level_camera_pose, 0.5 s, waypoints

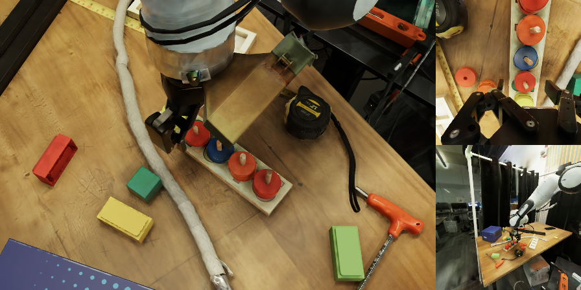R -28 514 287, 1 100 0, -64 1 -77, 66. Camera 546, 0 89 45, 100 0 0
R493628322501600500436501423066

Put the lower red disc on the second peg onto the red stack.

R493630321501600500436500423066
